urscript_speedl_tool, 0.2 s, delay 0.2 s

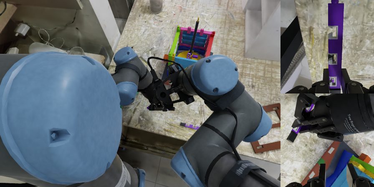R 46 593 284, -19 91 37, -39 -42 82, 27. L 9 759 262, 41 86 -30, 30 19 94, 16. Camera 885, -12 91 40, 99 13 0

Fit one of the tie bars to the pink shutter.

speedl(in_tool([0.006, 0.004, 0.006, 0.00, 0.00, 0.00]), a=5) # right
rq_move(176) # right
speedl(in_tool([-0.010, 0.012, -0.049, 0.23, -0.27, 0.24]), a=5) # left
rq_move(254) # left
